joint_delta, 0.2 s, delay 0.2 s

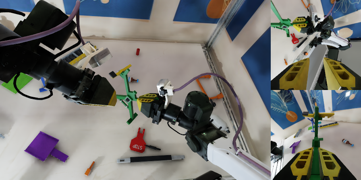R joints 19 62 24 24 -36 11, 282 -105 183, 55 81 -22, 74 -59 -32, 10. L joints -37 91 106 -76 48 -19, 194 0 336, -19 -79 -59, -41 -48 78, 33. Camera -1 -2 699, 53 -14 -84, -8 -99 12

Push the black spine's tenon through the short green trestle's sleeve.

R571526611326759533490 L423505491564398611501
